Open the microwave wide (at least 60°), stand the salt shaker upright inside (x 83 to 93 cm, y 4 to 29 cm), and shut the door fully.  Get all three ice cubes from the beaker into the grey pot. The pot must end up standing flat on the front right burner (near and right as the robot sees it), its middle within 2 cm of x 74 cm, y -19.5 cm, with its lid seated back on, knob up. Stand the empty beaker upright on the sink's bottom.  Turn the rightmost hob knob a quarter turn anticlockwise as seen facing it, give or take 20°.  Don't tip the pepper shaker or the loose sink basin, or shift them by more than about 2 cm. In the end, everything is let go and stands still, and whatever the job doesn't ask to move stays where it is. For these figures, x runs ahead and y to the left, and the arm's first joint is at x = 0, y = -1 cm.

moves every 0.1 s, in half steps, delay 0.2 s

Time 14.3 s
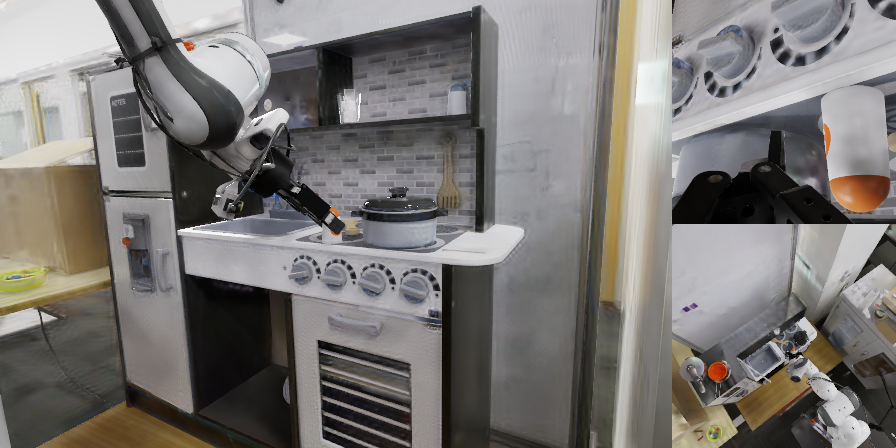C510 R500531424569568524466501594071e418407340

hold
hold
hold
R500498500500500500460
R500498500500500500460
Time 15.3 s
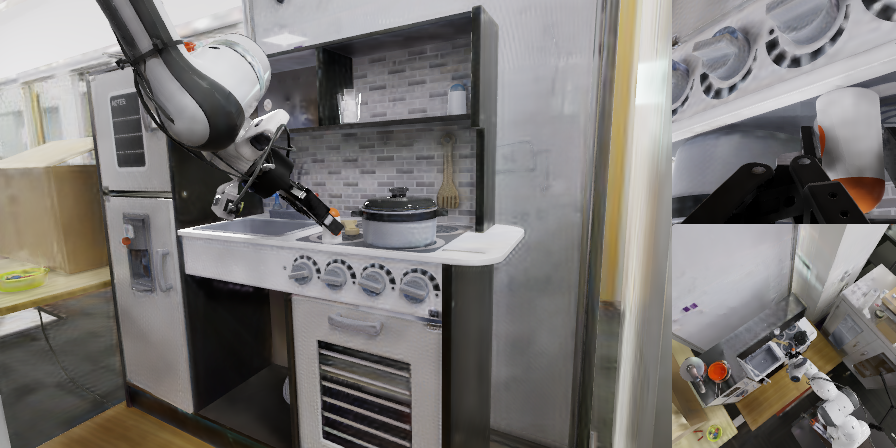C510 R500531424569568525466500594032e418407340

R499500497500500500469
R496482499500500500469
R494466498
R487426500500498500490
R479388499499496502490
R462360511497486501490
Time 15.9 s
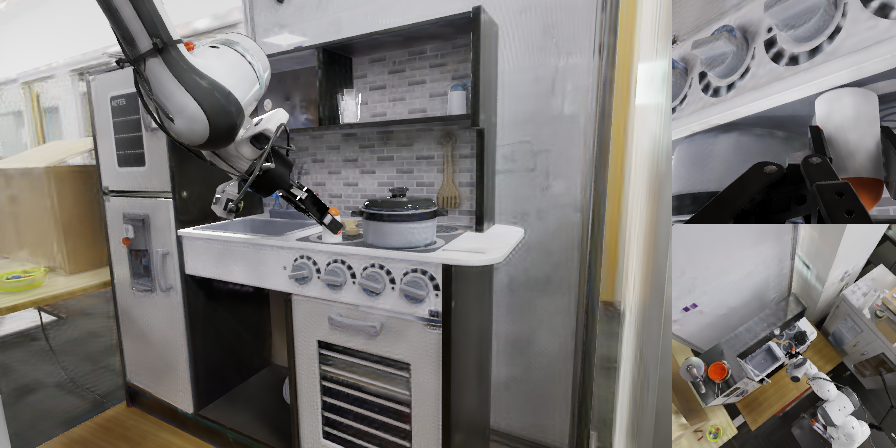C510 R500529425569568525466500594031e417405338

R444346520497476501490
R428356533496464500490
R422372543496456500490
R419386551496452500490
R421396558496450500490
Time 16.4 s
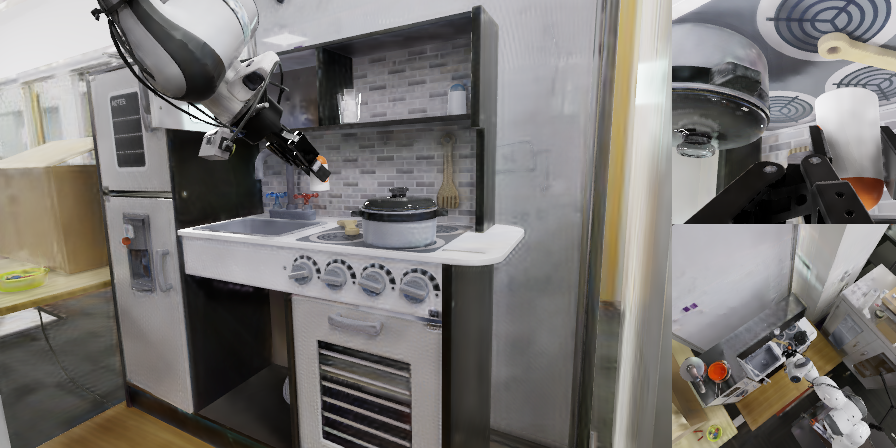C510 R492504434564567537451499587031e412398330

R422400561496450500490
R422398565496448500490
R429402565496450499490
R448428542496462499490
R452436538495464496490
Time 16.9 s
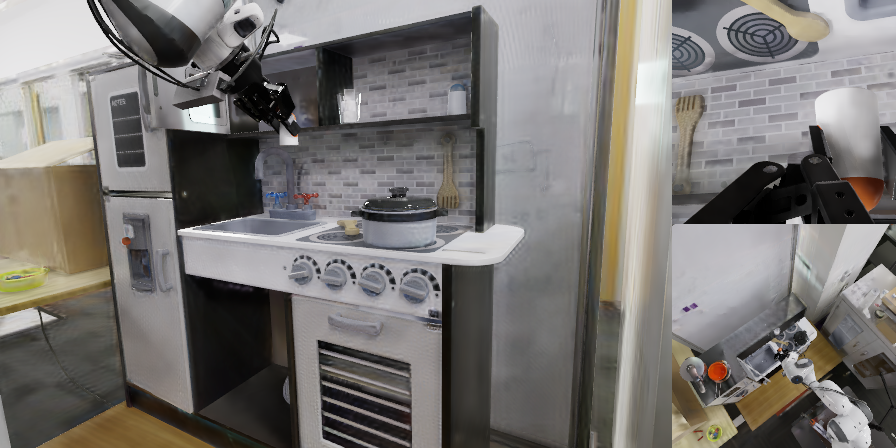C510 R478485450548568555426498567031e408394325

R464456521494472498490
R473460543496472499490
R482462566496472499490
R504476593497476497490
R526494614496482499490
